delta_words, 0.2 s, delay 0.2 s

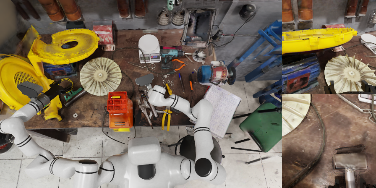R 29 1058 371, -13 94 32, 92 0 38, 46. L -410 872 366, 30 57 77, 94 -4 -34, 62. Camera 1089, -1 94 33, 100 1 0

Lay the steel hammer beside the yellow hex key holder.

R down 12 away 3 tipaway 0 close 46
